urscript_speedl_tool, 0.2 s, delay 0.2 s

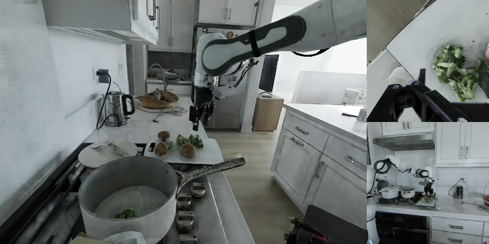R 84 272 675, -1 100 0, -62 -1 -78, 70. Camera 408, 2 35 94, 100 -5 0

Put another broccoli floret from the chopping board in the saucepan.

speedl(in_tool([-0.004, 0.004, 0.007, 0.00, 0.01, 0.27]), a=5)
rq_move(50)
